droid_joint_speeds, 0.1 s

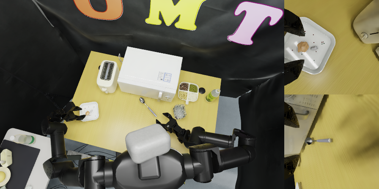R joints -17 -72 73 -131 127 -9 32, 311 -129 121, 63 44 -64, -58 82 0, 60. L joints -2 48 4 -76 -7 11 -73, 412 448 91, 26 -46 -85, -86 -50 1, 53. Camera 72 7 1415, 31 -2 -95, -10 -99 -2

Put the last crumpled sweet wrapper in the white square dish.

[0.00, 0.00, 0.00, 0.00, 0.00, 0.00, 0.00, 0.35, 0.24, 0.14, 0.31, -0.42, 0.11, 0.29, -0.12, 0.24]
